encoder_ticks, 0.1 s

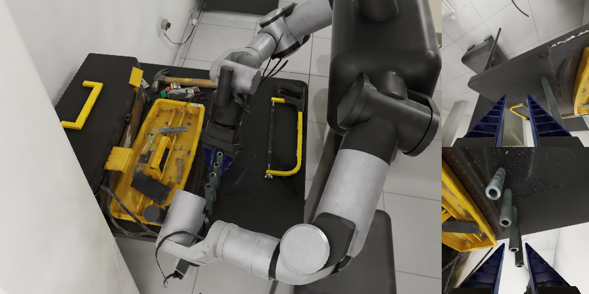R joints -56 -20 55 -97 -50 76 88, 324 106 145, 8 35 -94, -97 25 1, 37. L joints -23 65 -26 -87 92 82 13, 284 301 120, -16 -36 -92, 91 -42 1, 37. Camera 190 763 1080, 11 -62 -78, -98 -19 1
1415,1820,2676,950,1484,2911,3048,37,1785,2792,1753,1055,3089,2983,2198,37

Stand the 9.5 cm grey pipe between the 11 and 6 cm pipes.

1352,1819,2675,996,1411,2963,2955,38,1785,2792,1753,1055,3089,2983,2198,38
